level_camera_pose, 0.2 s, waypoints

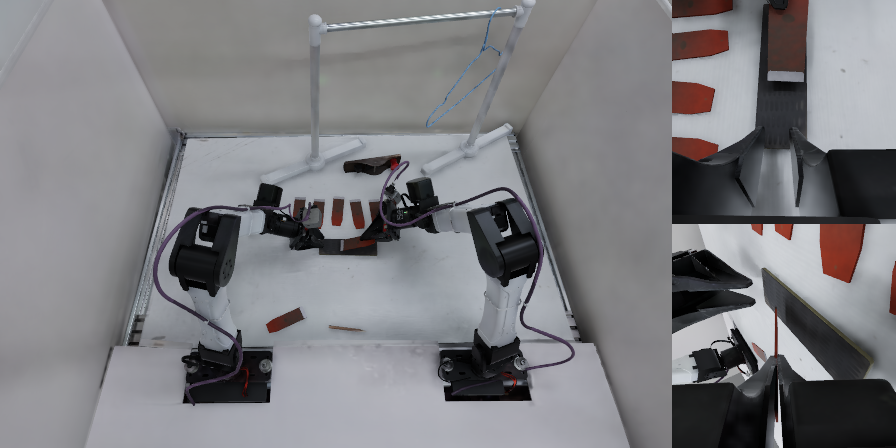R 81 924 495, -87 48 10, 48 88 -2, 2. L -41 938 489, 91 42 0, 0 0 -100, 20. Camera 978, 0 87 50, 100 0 0
R520731374413548510548588498002 L490734372591542500500500400020

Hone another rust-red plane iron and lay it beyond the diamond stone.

R520730374412547509547588498000 L490734372591541499500498400020
